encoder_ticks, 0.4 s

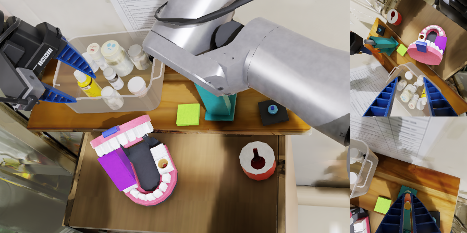R joints -107 -43 80 -73 93 -66 130, 561 -29 120, 46 16 -87, 33 -95 0, 11. L joints -116 70 -94 -70 -45 -81 25, 457 165 208, 5 -41 -91, -64 69 -35, 49. Camera 151 -195 717, 42 31 -85, 14 -95 -28
832,1560,2961,1216,3102,1295,3522,11,724,2844,981,1252,1537,1127,2331,49

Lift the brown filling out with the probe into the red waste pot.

835,1559,2963,1209,3106,1298,3527,24,718,2846,978,1253,1537,1135,2288,44
